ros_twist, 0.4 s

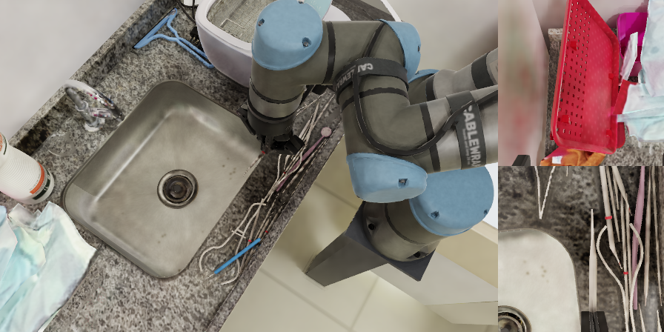R 288 -262 223, 0 0 -100, -99 11 0, 4. L 372 364 538, 50 0 -87, 0 -100 0, 88. Camera 157 4 874, 20 -30 -93, -83 -55 0

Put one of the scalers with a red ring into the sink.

right_twist: {linear: {x: 0.108, y: 0.084, z: -0.121}, angular: {x: 0.00, y: 0.01, z: 0.10}}
right_gripper: {position: 0.000}
left_twist: {linear: {x: 0.000, y: 0.000, z: 0.000}, angular: {x: 0.00, y: 0.00, z: 0.00}}
left_gripper: {position: 0.088}
